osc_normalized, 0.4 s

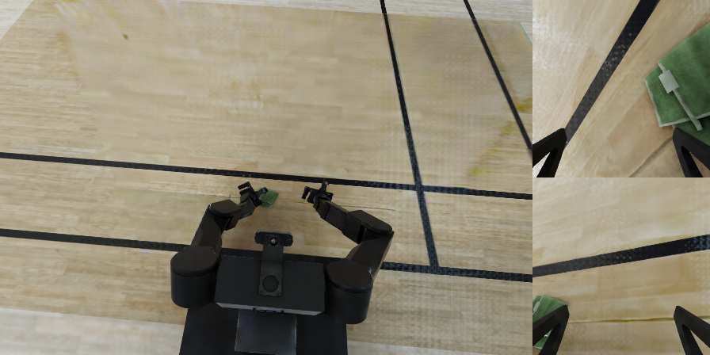R 550 -196 152, 76 14 -63, -4 -96 -27, 99. L 563 133 65, 78 -1 -63, -53 -55 -65, 99. Camera -117 9 1459, 48 3 -88, 9 -100 1

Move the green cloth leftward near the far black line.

[0.000, 0.000, 0.000, 0.000, 0.000, 0.000, -0.98, -0.006, -0.043, -0.005, 0.000, 0.000, 0.000, -0.98]
